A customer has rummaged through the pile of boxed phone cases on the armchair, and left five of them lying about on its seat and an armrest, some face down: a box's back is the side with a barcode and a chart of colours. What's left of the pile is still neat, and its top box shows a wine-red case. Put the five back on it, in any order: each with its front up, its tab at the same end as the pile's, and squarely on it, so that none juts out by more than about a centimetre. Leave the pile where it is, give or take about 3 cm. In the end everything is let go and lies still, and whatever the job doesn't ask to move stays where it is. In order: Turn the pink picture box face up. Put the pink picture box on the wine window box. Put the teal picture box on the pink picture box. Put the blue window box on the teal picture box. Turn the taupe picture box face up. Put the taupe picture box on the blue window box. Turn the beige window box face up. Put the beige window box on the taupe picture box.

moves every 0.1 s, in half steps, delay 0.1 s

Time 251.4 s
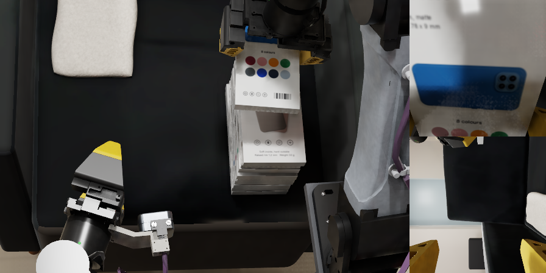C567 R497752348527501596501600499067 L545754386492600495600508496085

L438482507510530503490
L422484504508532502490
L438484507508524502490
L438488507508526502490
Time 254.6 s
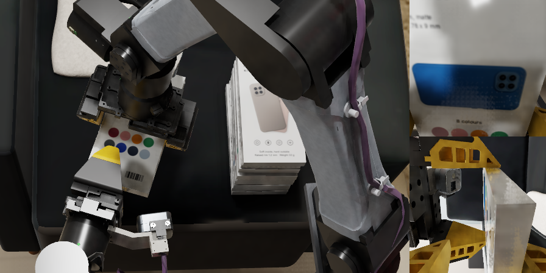C567 R497752348527501596501600499046 L502757359493600498596506473085

L495484512506504502490
L500492508
L502500504
hold
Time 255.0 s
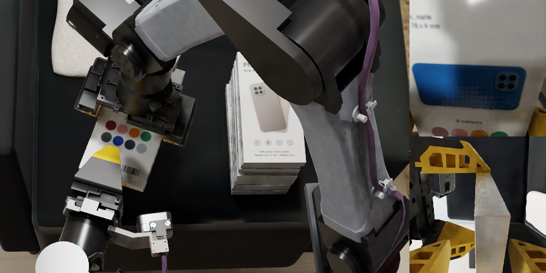C567 R497752348527501596501600499046 L501754360492600501595508471085

hold
hold
R502500502500500500493
R500500502500500500493
R502500502500500500486
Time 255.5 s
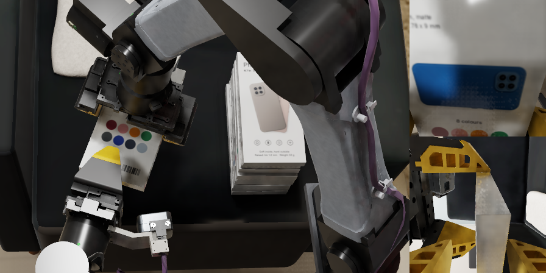C567 R497752348527501596501600499043 L501754360492600502595508471085

R500500502500500500486
R502500502500500500486
R500500502500500500486
R500498502500500502486
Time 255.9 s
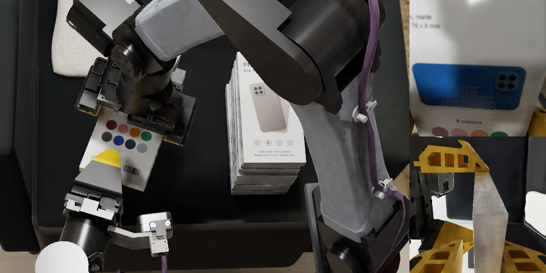C567 R497753348527502596501600498022 L501754360492600502595508471085

R500492502502500502489
R500490502502500502492
R500490502502500502494
R500490502502500502495
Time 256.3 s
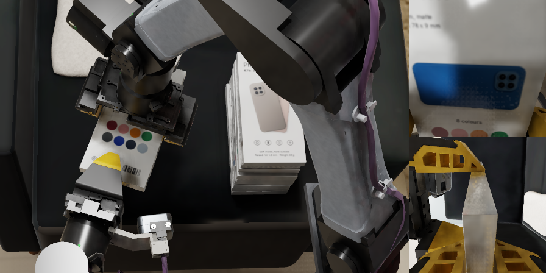C567 R497753348527502596501600498015 L501754360492600501595508471085

R500490502 L498500502502500500514
R500492502 L498500502502500500509
R500492502 L498500502502500500507
R498492502
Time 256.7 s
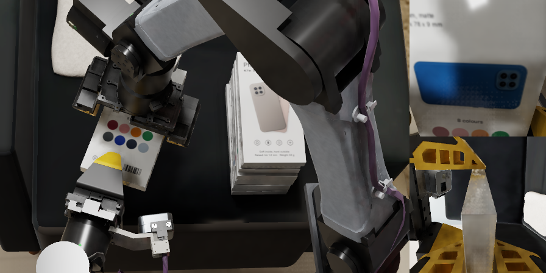C567 R497753348527502596501600498015 L501754360492600502595508471092

R496492500
R496494500
R496494500 L498490500
R496494500 L498480500
R496494500 L498468500
R496496500 L498456500
R496496500 L502440498498500496500
